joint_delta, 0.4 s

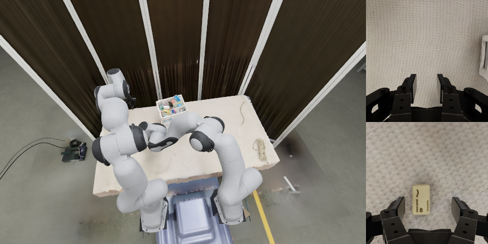R joints 27 41 25 -101 -38 134 59, 446 228 37, 14 -11 -98, -49 -87 3, 59. L joints 16 12 -4 -100 1 112 -46, 608 384 299, 0 0 -100, 23 -97 -1, 27. Camera -195 40 1248, 56 -3 -83, -8 -100 -2

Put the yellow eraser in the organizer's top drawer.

R514516483509473522513501 L500500500500500500500499
